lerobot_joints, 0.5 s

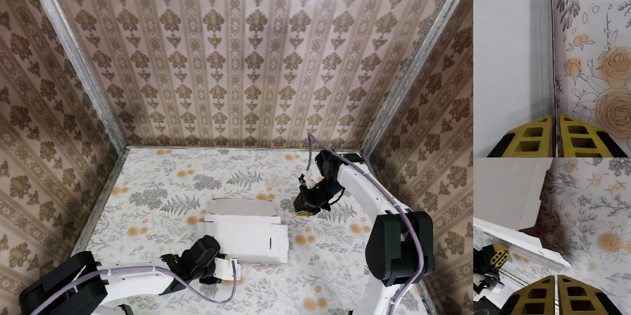R joints 7 108 91 -75 -30 4, 334 -181 144, -9 49 -87, 2 -87 -49, 0. L joints -50 82 26 6 1 48, 207 55 29, 39 -49 -78, -89 1 -45, 1. Camera -81 7 856, 67 2 -74, 3 -100 0
{"right_j1.pos": 7.1, "right_j2.pos": 107.5, "right_j3.pos": 90.9, "right_j4.pos": -74.7, "right_j5.pos": -29.8, "right_j6.pos": 3.5, "right_grip.pos": 0, "left_j1.pos": -50.1, "left_j2.pos": 82.5, "left_j3.pos": 26.4, "left_j4.pos": 5.6, "left_j5.pos": 0.5, "left_j6.pos": 47.7, "left_grip.pos": 1}

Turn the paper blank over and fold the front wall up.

{"right_j1.pos": 19.0, "right_j2.pos": 111.7, "right_j3.pos": 96.9, "right_j4.pos": -73.1, "right_j5.pos": -29.2, "right_j6.pos": 17.3, "right_grip.pos": 0, "left_j1.pos": -50.1, "left_j2.pos": 82.5, "left_j3.pos": 26.4, "left_j4.pos": 5.6, "left_j5.pos": 0.5, "left_j6.pos": 47.7, "left_grip.pos": 0}
